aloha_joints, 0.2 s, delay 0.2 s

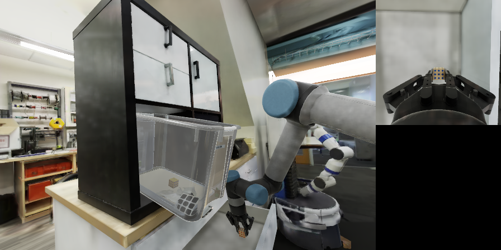R joints -208 -27 90 -156 -102 64, 630 -241 -224, -5 -21 -98, -100 5 4, 27. Camera 398 527 281, 55 -83 4, -83 -55 -6
[-3.631, -0.474, 1.567, -2.720, -1.780, 1.123, 0.32]

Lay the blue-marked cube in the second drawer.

[-3.632, -0.433, 1.549, -2.742, -1.780, 1.122, 0.00]
